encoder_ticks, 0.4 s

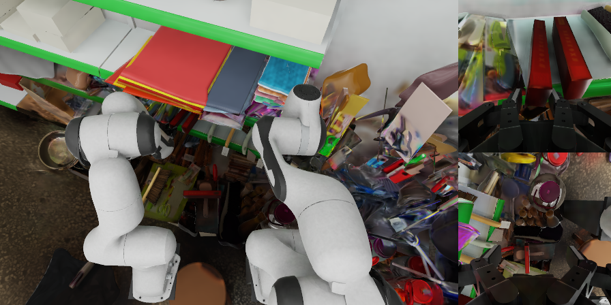R joints -1 -40 0 -153 0 112 44, 329 -234 642, -2 1 -100, -100 0 2, 85. L joints 0 29 7 -130 -133 140 113, 600 243 378, 73 -36 -58, -44 -90 -1, 36. Camera -116 -45 1492, 46 0 -89, 2 -100 1
2038,1592,2045,305,2053,3321,2548,85,2044,2374,2130,574,537,3642,3331,36

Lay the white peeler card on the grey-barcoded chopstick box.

2038,1592,2045,305,2053,3321,2548,85,2067,2299,2147,471,579,3615,3345,36
